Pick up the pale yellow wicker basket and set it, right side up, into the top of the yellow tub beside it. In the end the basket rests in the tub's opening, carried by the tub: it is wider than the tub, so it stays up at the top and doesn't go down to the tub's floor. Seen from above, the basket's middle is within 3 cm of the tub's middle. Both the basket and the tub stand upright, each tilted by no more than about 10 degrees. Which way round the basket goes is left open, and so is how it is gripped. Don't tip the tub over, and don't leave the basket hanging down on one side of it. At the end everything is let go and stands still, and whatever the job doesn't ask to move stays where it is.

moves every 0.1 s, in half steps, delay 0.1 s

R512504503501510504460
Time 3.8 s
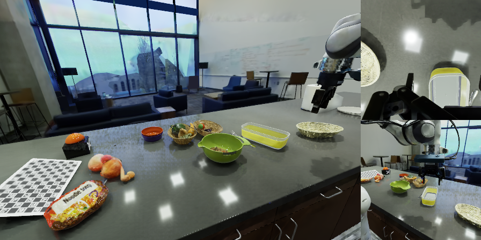C521 R653554403501600508415505448088e654466279

R524508504503520508460
R539514508505534513463
R548518513508544519472
R554522516509550521481
R555522518510552523490
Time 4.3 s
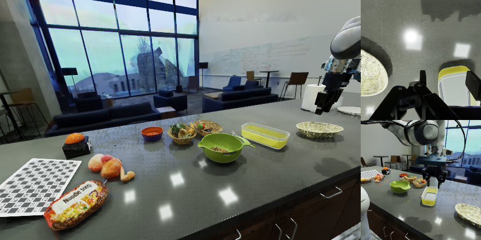C521 R658556404497599510408501461054e654466279

R553524519510554523500
R552522518510554523500
R552522518509554521500
R553522519509554521500
R553524519509554521500
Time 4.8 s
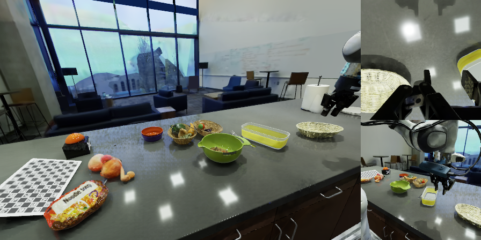C521 R670560406487597518401488495048e653465281

R554524521509554521500
R556524520509552521500
R556524520509552521500
R556526520509554521500
R556526520509554521500
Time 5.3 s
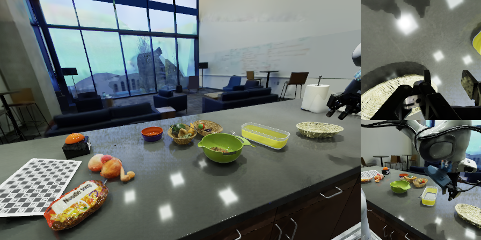C521 R680564409481594528407474525048e654464284

R556526520507554522500
R559526520506554521500
R559528520506554521500
R560528522508554519500
R557530521508554519500
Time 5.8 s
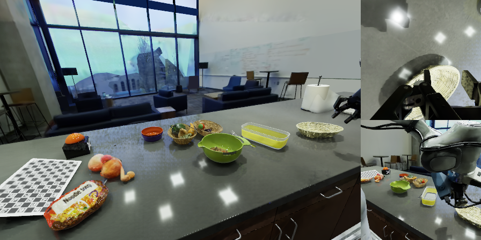C521 R690568412480590539424461552048e655464289

R556530522508552519500
R551532526506552521500
R551532529506552521500
R552534531506554521500
R550534532506552518500
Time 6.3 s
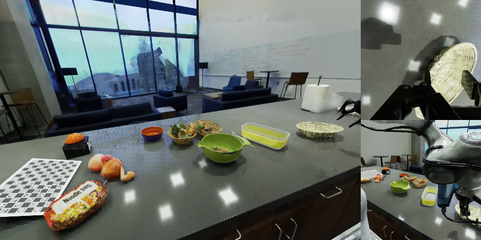C521 R699574415482585549450449570048e657463295

R541524526503538513500
R534522527503532510500
R532518528502530509500
R531518527503530508500
R528516523502524506500
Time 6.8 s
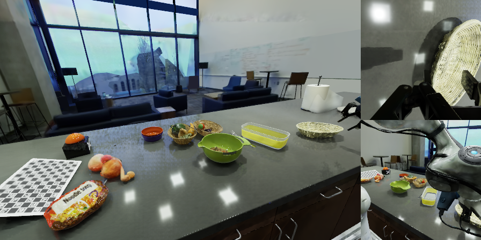C521 R704579418485582555472443578048e658463303

R524516521504520505500
R522514521502518503500
R519514521502518503500
R518514519501516502500
R516512518503512500500
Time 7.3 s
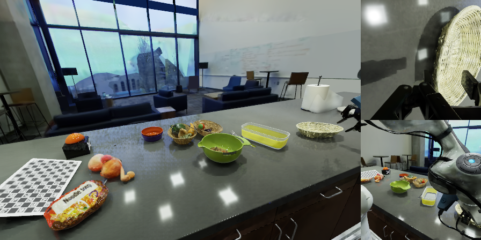C521 R706582421488581557485441580048e657462309

R515506513500508497500
R516502510
R515498509
R512496509
R511496507
